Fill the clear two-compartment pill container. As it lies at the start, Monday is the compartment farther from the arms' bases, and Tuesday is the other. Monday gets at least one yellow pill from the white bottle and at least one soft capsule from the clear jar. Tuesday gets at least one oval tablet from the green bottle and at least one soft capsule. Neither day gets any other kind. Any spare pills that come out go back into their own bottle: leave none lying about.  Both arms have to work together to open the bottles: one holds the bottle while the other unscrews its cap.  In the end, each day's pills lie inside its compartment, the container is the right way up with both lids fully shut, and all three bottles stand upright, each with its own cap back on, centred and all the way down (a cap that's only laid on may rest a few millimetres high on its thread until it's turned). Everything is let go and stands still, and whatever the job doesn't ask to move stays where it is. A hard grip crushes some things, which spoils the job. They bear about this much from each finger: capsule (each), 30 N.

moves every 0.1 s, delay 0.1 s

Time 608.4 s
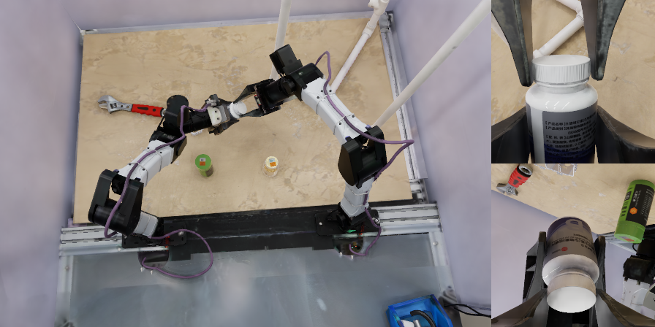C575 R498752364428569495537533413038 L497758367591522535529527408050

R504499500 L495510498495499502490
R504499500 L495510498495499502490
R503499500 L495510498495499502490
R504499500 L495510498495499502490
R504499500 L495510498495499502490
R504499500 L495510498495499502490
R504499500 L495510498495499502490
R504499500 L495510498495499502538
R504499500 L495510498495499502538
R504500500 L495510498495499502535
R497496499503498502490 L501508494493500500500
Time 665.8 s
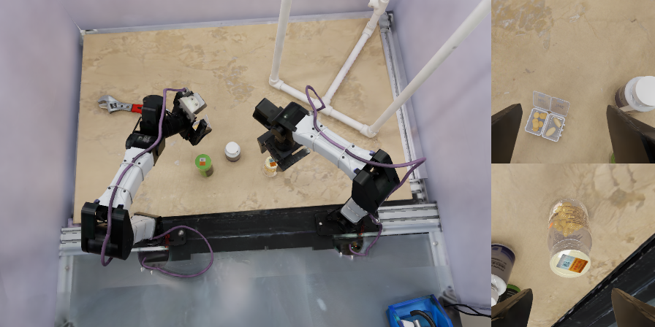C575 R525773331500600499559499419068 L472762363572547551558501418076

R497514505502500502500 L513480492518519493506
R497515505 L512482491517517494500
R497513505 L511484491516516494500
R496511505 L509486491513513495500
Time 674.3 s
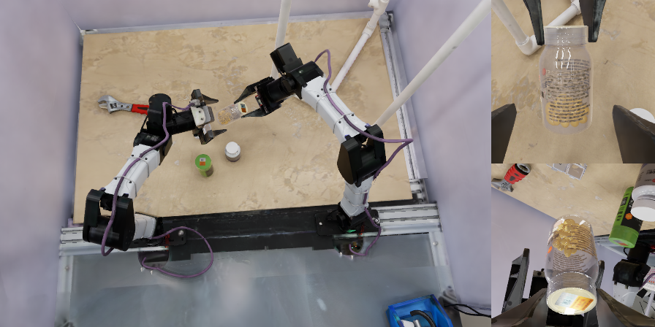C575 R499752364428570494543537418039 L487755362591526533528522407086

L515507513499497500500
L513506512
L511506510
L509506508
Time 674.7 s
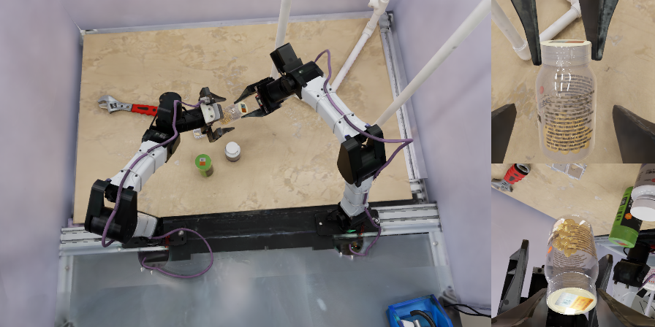C575 R499752364429570494543537418039 L492756364591526534528522407086

L509505508499498500488
L509505507499498500488
L510506506499499500491
L509507505
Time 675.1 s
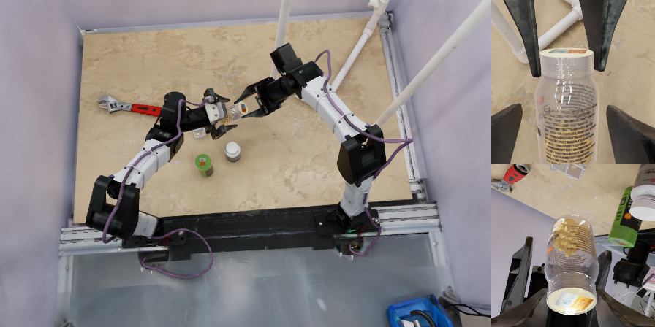C575 R499752364429570494543537418039 L495757365590526534529522407075

L506506505
L504505505
L503504505
L503504505
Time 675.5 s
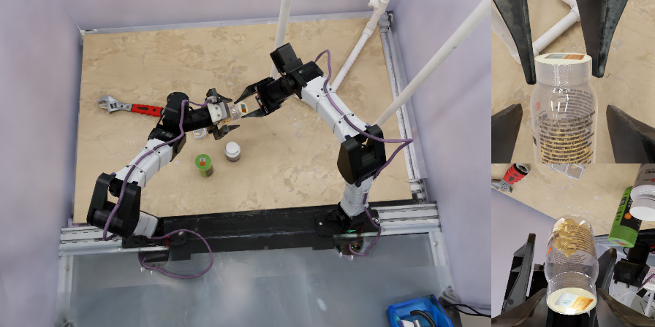C575 R499752364429570494543537418039 L496757365590526534529521407075

L503505504
L502505503
L501503502
hold
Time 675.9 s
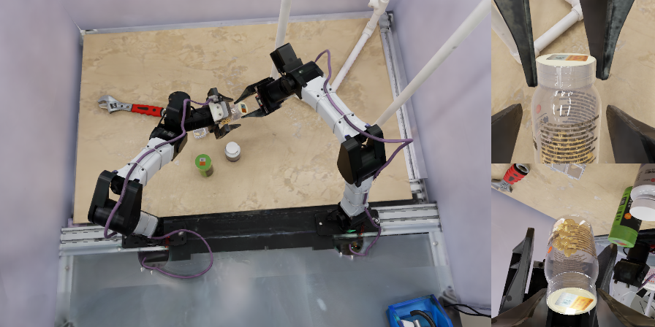C575 R499752364429570494543537418039 L497758366590526534530521407075

hold
hold
hold
L500500499500500500460
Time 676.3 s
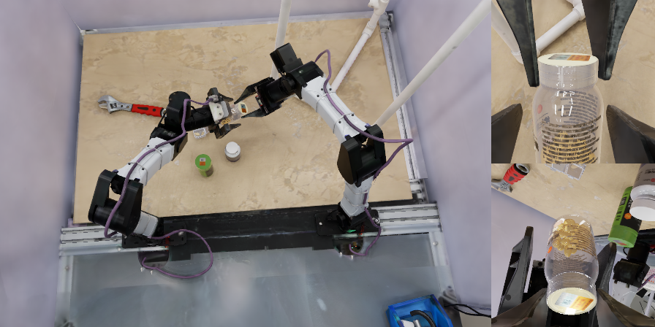C575 R499752364429570494543537418039 L497758367590526535530521407075

L500501498500500501460
L500501498500500501460
R499501498 L498500500501499501460
R500500498 L498500500501499500460
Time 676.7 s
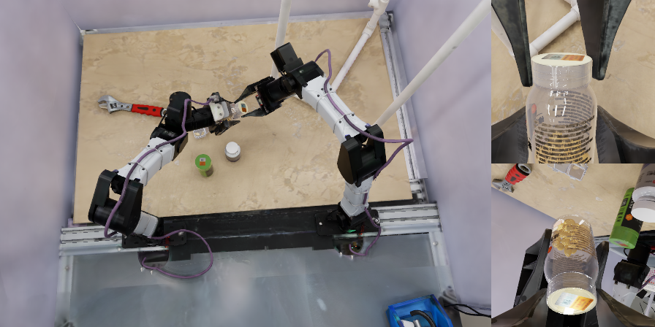C575 R499752365428570495543538418039 L497759366590526534529520407051

R499501498 L498500500501499500460
R500500499512488500490
R499500499524476501490
R500500500534466501490
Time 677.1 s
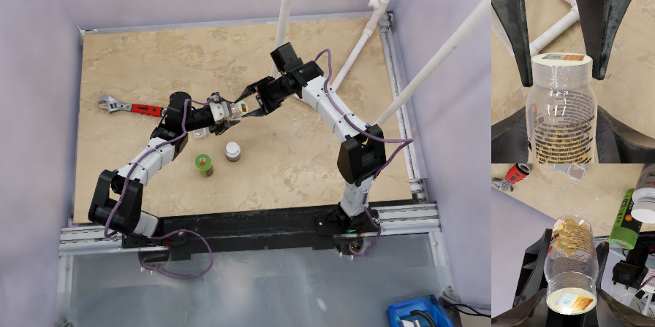C575 R499752365429570495546541421039 L497759366590526535530521407051

R500500499540460502490 L499501498
R501501498543457502490 L499502497
R500501497545455502490 L499502496
R501502497546455502490 L499502496
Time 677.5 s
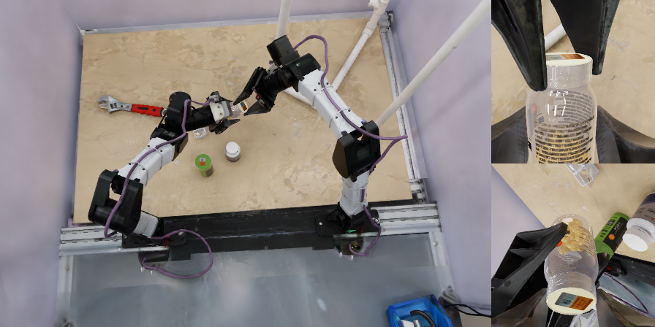C575 R499751366429570494565563459039 L497758367590526536531522407051

R500501498546454502490 L499502496
R501500499546454502490 L500501497
R501501499546454502490 L500501498
R501501500534467501490 L500502498
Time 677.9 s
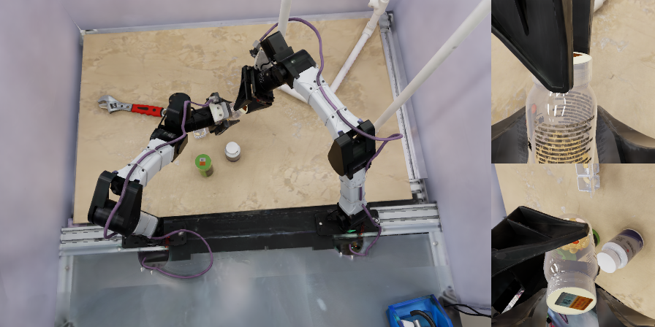C575 R498751365429570492567570524039 L497758366590526536531522407051

R500502500522479501490
R500501501512489500490 L496504499
R500500501508494500490 L492507499
R499499501505496500490 L484513499500501500490
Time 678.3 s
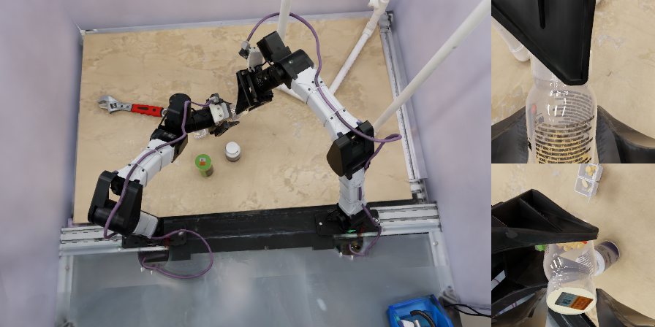C575 R499751364430571491561566544039 L496760366589527535531520407051

R498499502505498500490 L478517499501501501490
R498498502503499501490 L469515500498501506490
R497498501 L463513500496501511490
R497498501 L472507499496502510490
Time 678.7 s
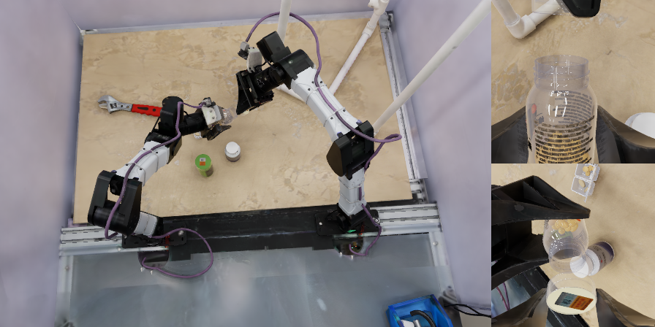C575 R499752365431572492561564548039 L487768365587534536532516407051

R497497501 L471504499494502513490
R498498501 L468506497491502515490
R499498501 L474504497493502512490
R499498501 L468509496490501514490
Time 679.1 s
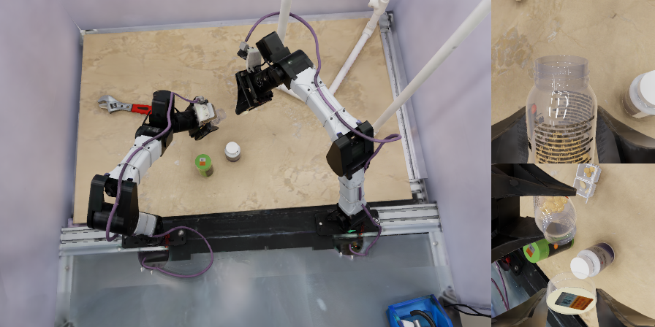C575 R498752365431572492560564548039 L479769365582545534531514406051

L464516494488500517490
L470513497490500514490
L464517498488499516490
L461522494485499518490
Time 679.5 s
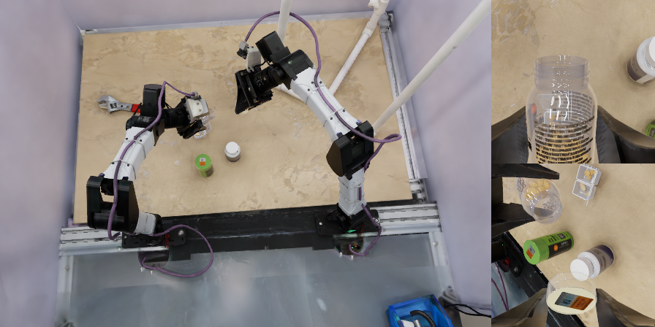C575 R498752365430571493560563549039 L470770365576557531531510405050

L468518496488499515490
L464517496488499517490
L463518494487499518490
L468515497488499515490
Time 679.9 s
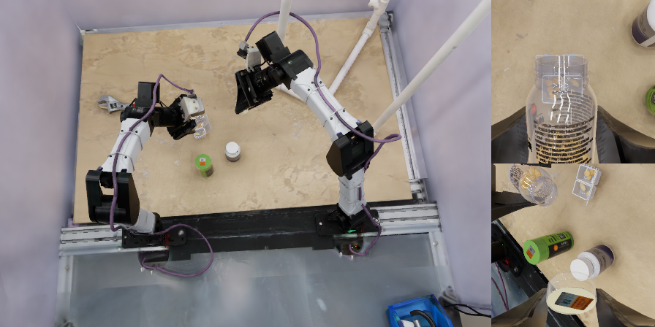C575 R498752365430571493560563549039 L460775364565572524531504405050

L470519497488499517490
L474521495487500519490
L481518496489500516490
L486519498490500518490
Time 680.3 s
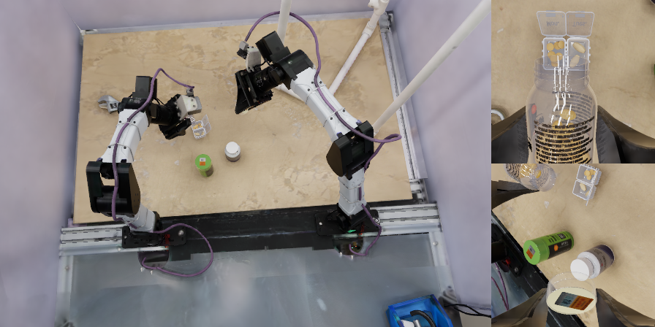C575 R498751365430571493560564549039 L453779364555582519533500406050

L491519498491501518490
L495518499492501517490
L496517500493500516490
L495514500493498514490
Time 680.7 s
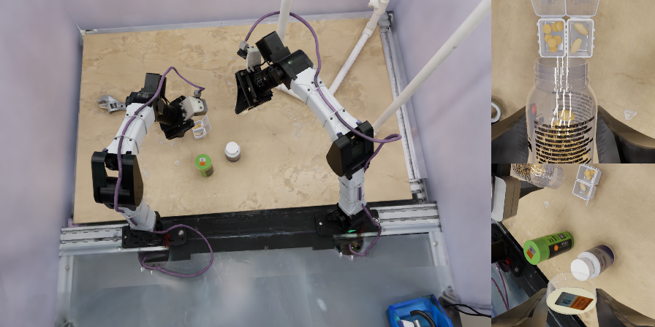C575 R498751365430571493560564549039 L452784364542590513531499405050

L496512501494498512490
L497511502494498511490
L497512501494498511490
L498510501495498511490
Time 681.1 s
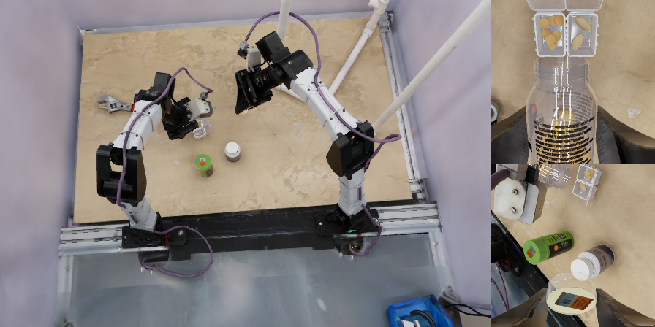C575 R498751365430571493560564549039 L452787364533594510531499405050

L498508500496498508490
L497504500496498506490
L496502500497498504490
L496502500497498503490
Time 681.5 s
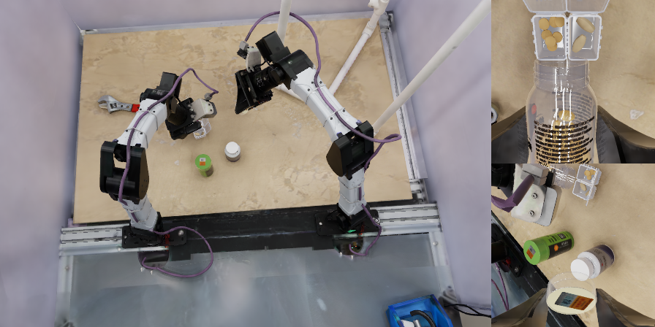C575 R498751365430571493560564549039 L452789364527596509532500405050

L497503499497498502490
L498503499497499502490
L499502499
hold
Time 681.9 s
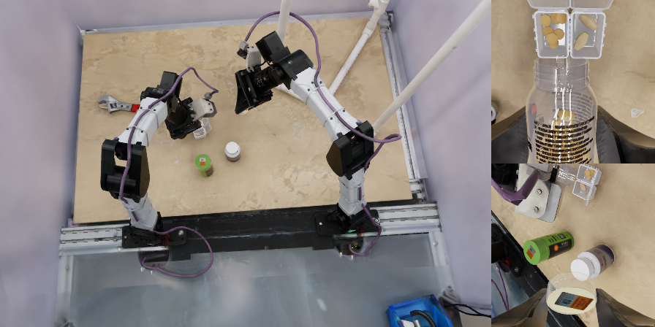C575 R498751365430571493560564549039 L451789364525596507533498406050

hold
hold
hold
hold
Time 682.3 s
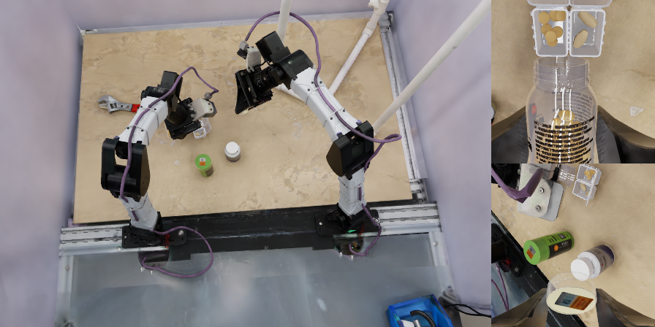C575 R498751365430571493560564549039 L451789364525597506533498406050

hold
hold
hold
hold
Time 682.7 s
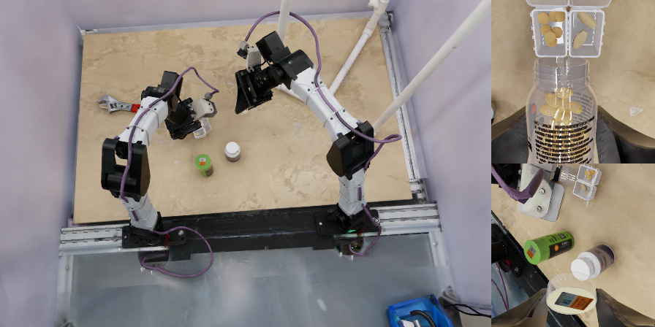C575 R498751365430571493560564549039 L451789364525597506533497406050

hold
L502500499500500501490
L504500496500500502490
L505500495499500503490
L503500496499499503490
L499500497
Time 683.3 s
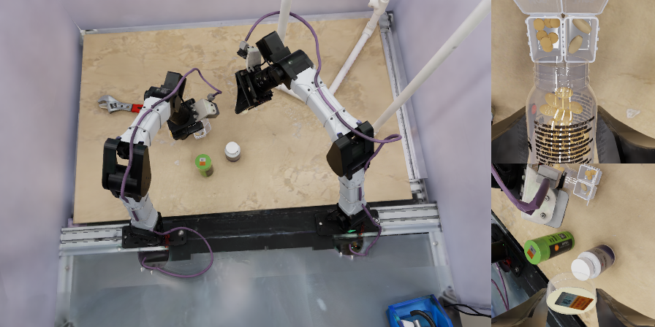C575 R498751365430571493560564549039 L453789363523597506532498405050

L497499498
L497499499
L498499499
L498499499
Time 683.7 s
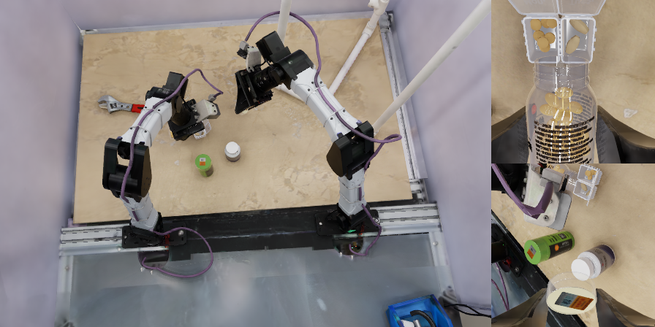C575 R498751365430571493560564549039 L453789363522597505533498406050

hold
hold
hold
L499499498498500506490
L499500496496501513490
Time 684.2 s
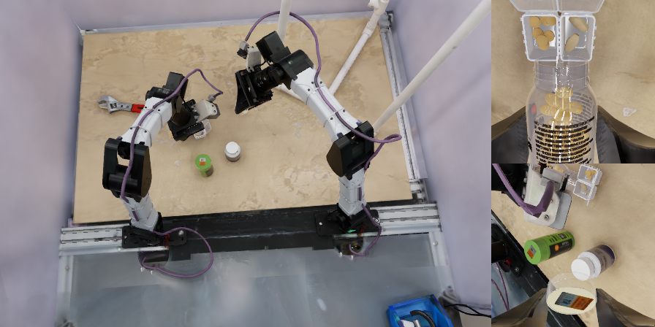C575 R498751365430571493560564549039 L452789363521598505533497406050

L499498494494501519490
L499500492491501522490
L497501496494499513490
L496501501497498503490
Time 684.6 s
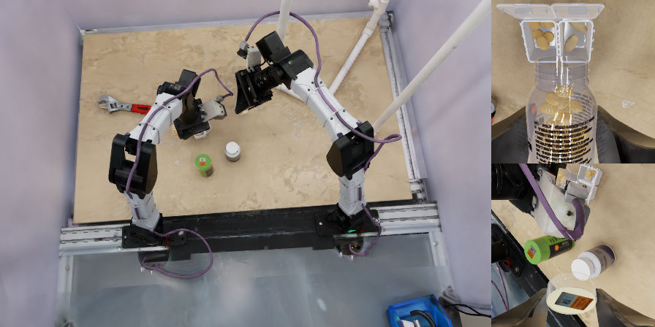C575 R498751365430571493560564549039 L455788363507600502531499405050

L496501504500498496490
L498501506501499494490
L500503505503500487490
L503505504506501482490
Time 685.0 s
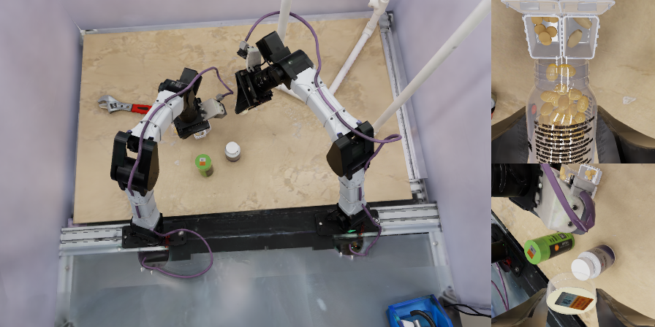C575 R498751365430571493560564549039 L453788363506600500534498406050

L501506499505502483490
L501502496505503488490
L504498498505504492490
L506498499504504494490
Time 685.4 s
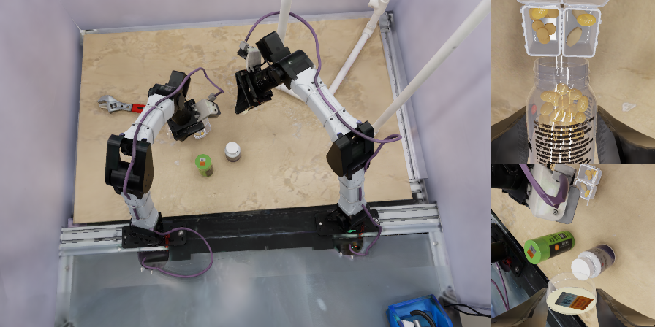C575 R498751365430571493560564549039 L451790362516599502536496407050

L504499499503504495490
L504499499502503496490
L503500498502503496490
L503499498502503496490
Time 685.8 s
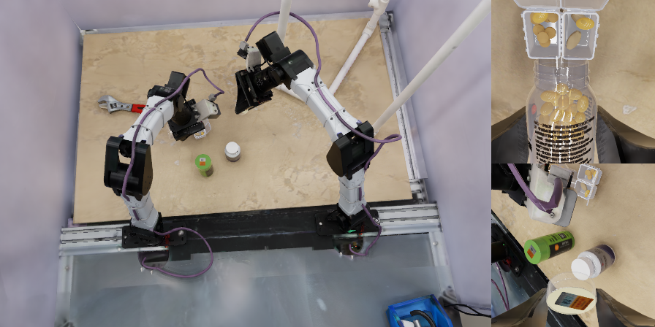C575 R498751365430571493560564549039 L452790363518598504535497406050

L503499498502503496490
L502498499502502497490
L502498501501502498490
hold
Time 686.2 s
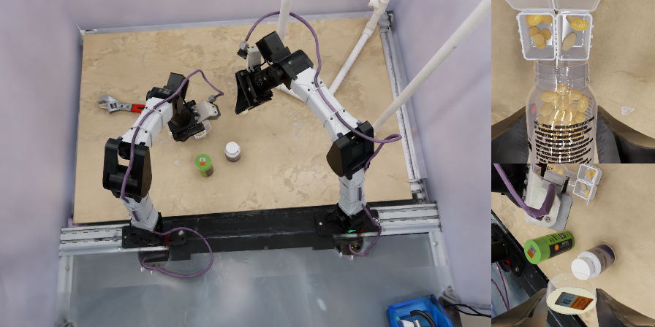C575 R498751365430571493560564549039 L452789362521598505533498406050

hold
hold
hold
hold
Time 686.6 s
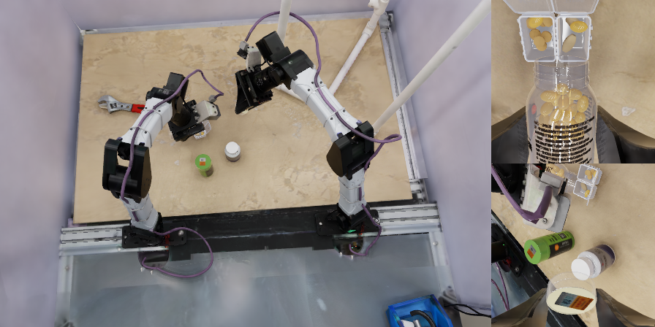C575 R498751365430571493560564549039 L453789362522598505532498405050

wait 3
L497498499502499493490
L495495498505499485490
L494484497507499479490
L497471498510501476490
L509462503513503474490
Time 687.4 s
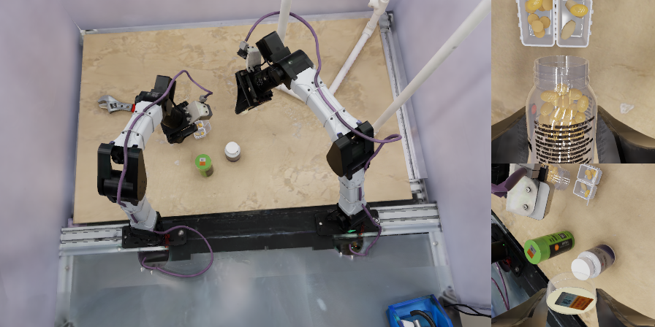C575 R498751365430571493560564549039 L449788361532594507536495407050

L516463502514505473490
L530472500513506473490
L539479500514506474490
L549482503516507474490
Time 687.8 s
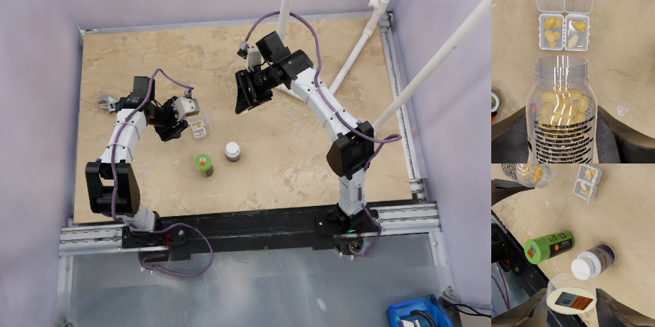C575 R498751365430571493560564549039 L452778361555581519534499406050

L552482506517506474490
L556479510519505474490
L557477511519505474490
L556476512519504473490
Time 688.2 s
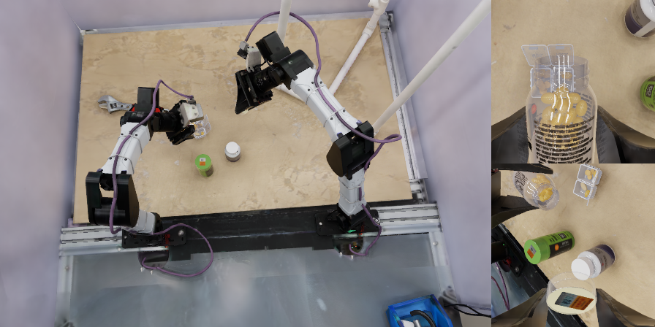C575 R498751365430571493560564549039 L463777361569567526530505405050

L556473513520504473490
L553472513520504474490
L550470513519504475490
L541468513518503479490
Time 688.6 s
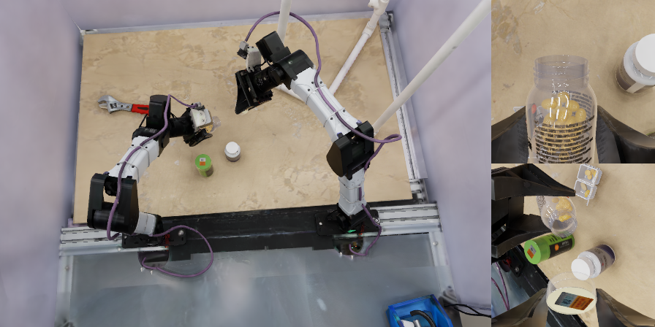C575 R498751365430571493560564548039 L479775362583545532529513405050

L537466512514502483490
L535467509511502487490
L531472506506502491490
L526477505503500494490
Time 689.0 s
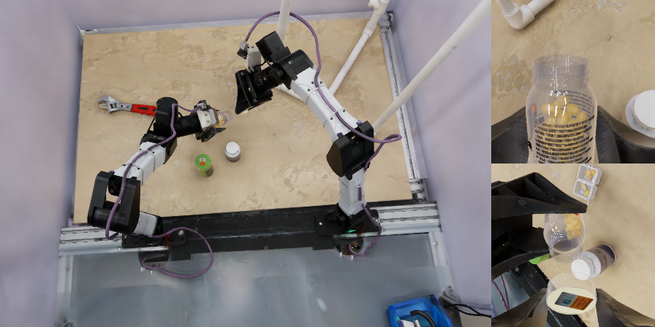C575 R498751365430571493560564548039 L487768364589531534529520406050

L516484507502499496490
L509486510503497497490
L505490510503497498490
L504491509503497498490
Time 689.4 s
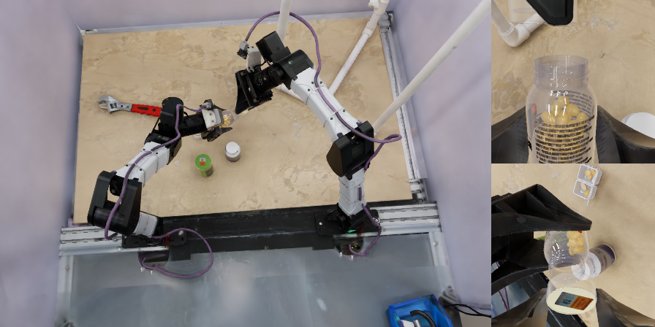C575 R498751365430571493560564548039 L491765363590529532527519406050

L504492509503498498490
L505491509503498498490
L504493508503498499490
L503494506
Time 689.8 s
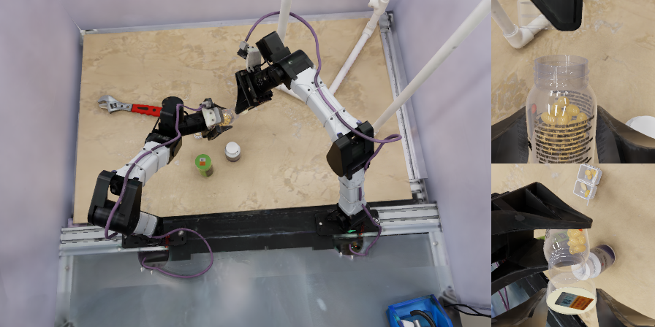C575 R498751365430571493560564548039 L492764365590527534529520407050

L502497503
hold
hold
hold
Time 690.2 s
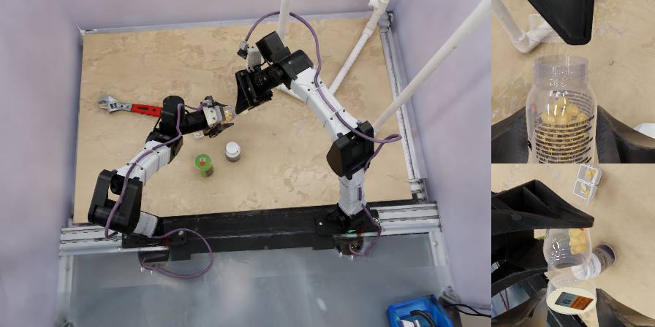C575 R498751365430571493560564548039 L492763366590526535530522407050

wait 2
L501499500
L502498501
L503497501
L503498500
L503500499
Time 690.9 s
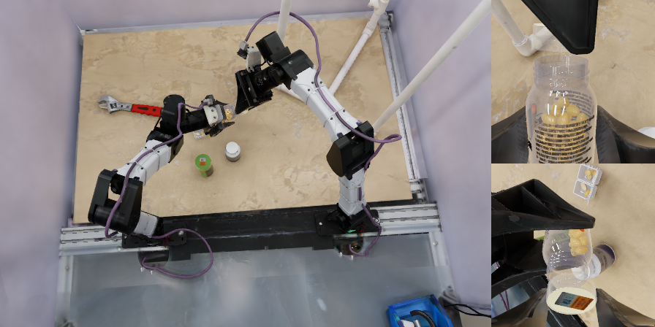C575 R498751365430571493560564548039 L493761367590525535530523407050

L503501498
L503501498
L503500498497500501490
L503500499497500501490
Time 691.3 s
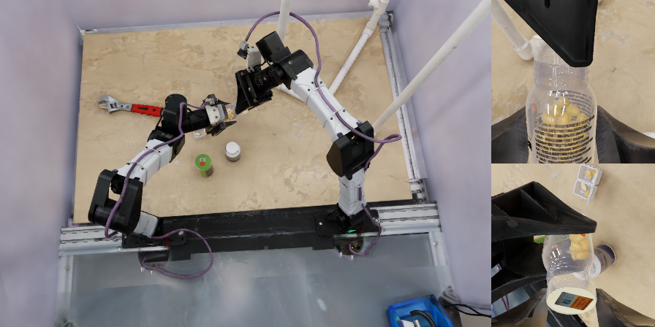C575 R498751365430571493560564548039 L495761367590525535530523407050

L503499499
L502498500
hold
hold
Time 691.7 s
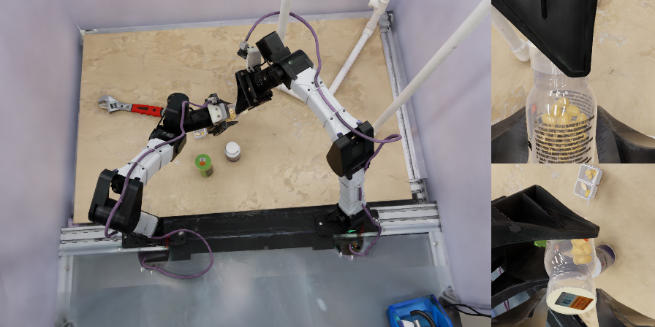C575 R498751365430571493560564548039 L496760366590526534529522407050

L498501500
L498501500
L498501500
L498501500
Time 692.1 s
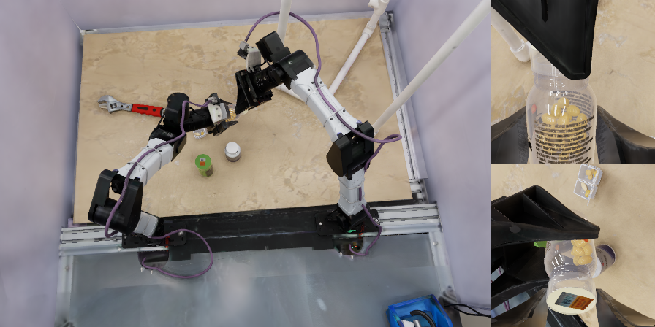C575 R498751365430571492560564548039 L496760366590527534529522407050

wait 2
L500500500
L502498500
L503497500
L503496501
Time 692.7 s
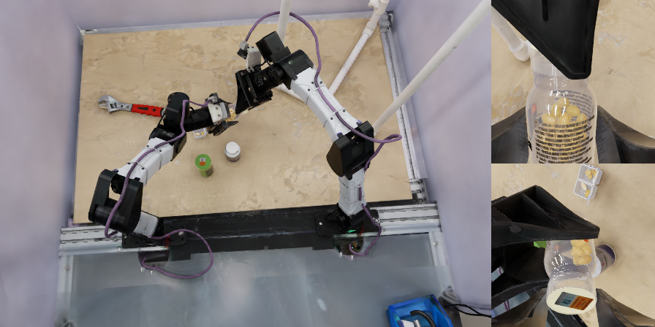C575 R498751365430571493560564548039 L496760366590527534529521407050

L504495501
L505494501
L505494501
L505494502
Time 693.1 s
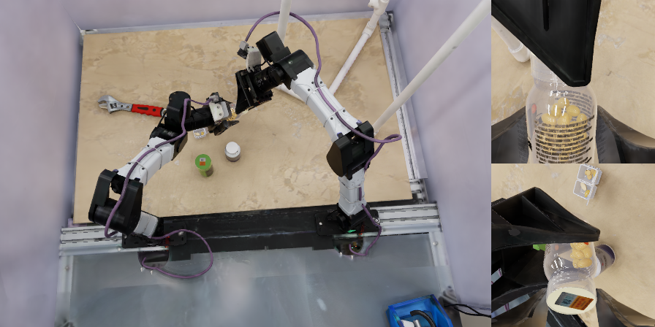C575 R498751365430571493560564548039 L497759366590528534529520407050

L504495501
L502496501
L502497501
L502497501
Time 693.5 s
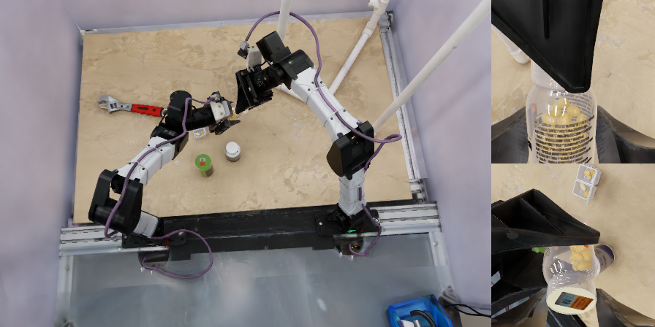C575 R498751365430571493560564548039 L497759367590528534529520407050

R500500499488512499490 L502496501
R500501499475525498490 L502497501
R501501499464536498490 L502496501
R500500499458542498490 L501496502
R500499500456545498490 L501495503503500499490
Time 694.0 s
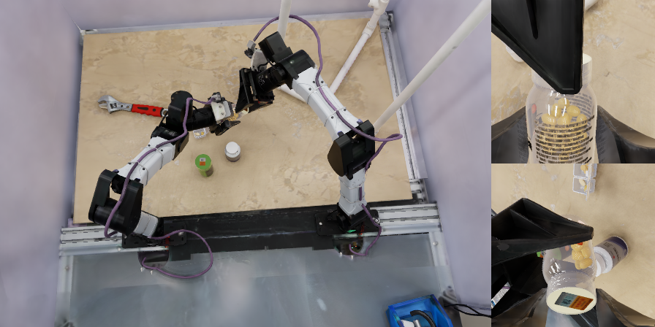C575 R499752365430571493570570514039 L498759366590529534529519406050

R499498500454546498490 L500494503503499498490
R499498500453547497490 L500494503503500498490
R499499500452548497490 L500495503503500499490
R499499499452548497490 L498497503503500499490
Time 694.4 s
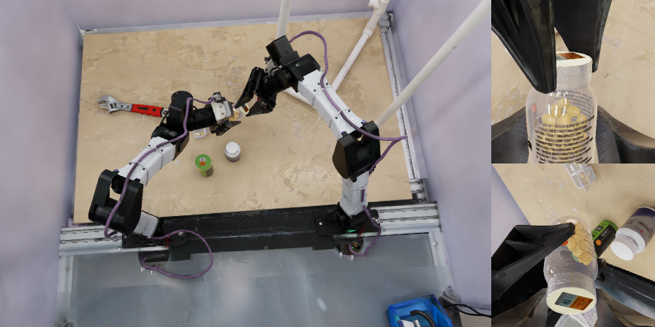C575 R500752365429570495565562456039 L498759366590528534529519406050

R498500499451548497490 L497499502
R497501500463536498490 L497500502
R497502501476523498490 L497501502
R497503501486512499490 L497502502
